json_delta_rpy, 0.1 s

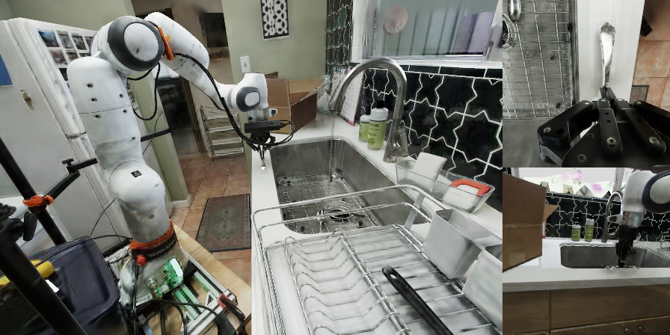R 529 22 287, -1 2 -100, -69 72 2, 6. Camera -122 -626 682, 60 67 -44, 70 -70 -13

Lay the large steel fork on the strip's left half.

{"arm": {"position": {"x": -0.2, "y": 0.2, "z": -2.7}, "grip": 0.00}}
